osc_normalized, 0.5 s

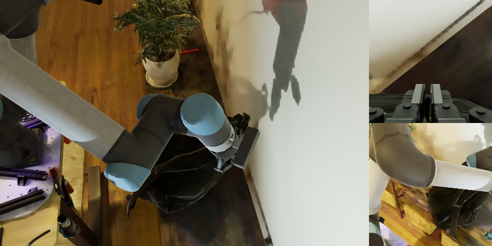R 676 -257 643, 39 7 -92, -59 -74 -31, 5. Camera 469 -583 1333, 11 56 -82, 98 -20 0

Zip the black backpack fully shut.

[-0.039, -0.034, -0.014, 0.000, 0.000, 0.000, 0.99]
